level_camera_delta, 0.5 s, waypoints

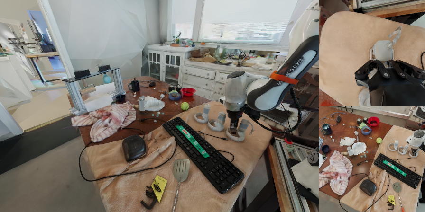R 424 485 525, 27 96 0, -53 15 -83, 19. Camera 522, -1 51 86, 100 1 0

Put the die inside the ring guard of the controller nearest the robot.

R498503501501502504515
